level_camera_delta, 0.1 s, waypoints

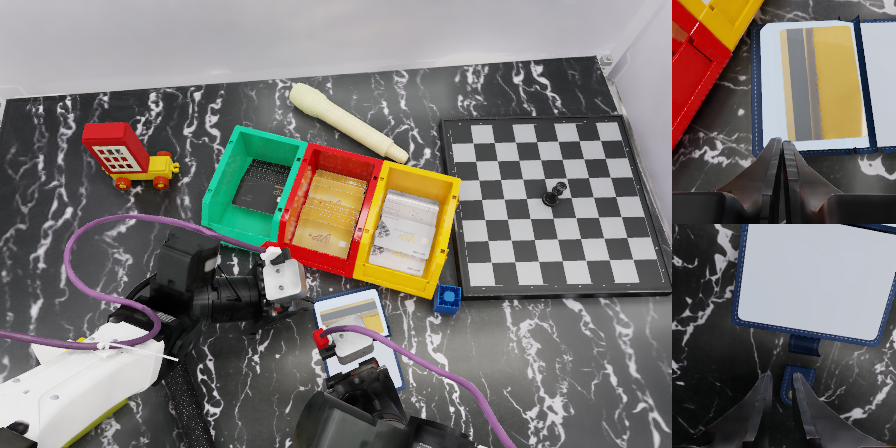R 29 692 49, -19 84 50, 92 -3 40, 12. L -46 699 187, 90 41 16, 19 -1 -98, 0. Camera 753, -1 91 41, 100 1 0

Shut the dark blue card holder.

R512501487496524501499 L499503501498499502500
